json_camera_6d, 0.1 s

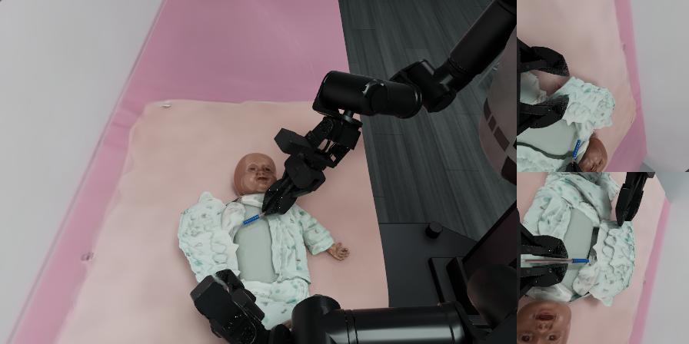R 21 93 891, -59 68 43, -38 -71 59, 8. L -100 236 788, -45 -18 88, 70 -68 22, 39. Camera 855, -1 -64 -77
{"right": {"position": [0.021, 0.093, 0.891], "rotation": [-0.712, -0.187, -0.677, -0.380, -0.709, 0.595], "gripper": 0.008}, "left": {"position": [-0.100, 0.236, 0.788], "rotation": [-0.554, -0.715, -0.426, 0.703, -0.676, 0.222], "gripper": 0.039}}

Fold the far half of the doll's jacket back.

{"right": {"position": [0.018, 0.098, 0.896], "rotation": [-0.718, -0.188, -0.670, -0.373, -0.709, 0.599], "gripper": 0.000}, "left": {"position": [-0.100, 0.236, 0.788], "rotation": [-0.553, -0.716, -0.427, 0.703, -0.676, 0.221], "gripper": 0.040}}
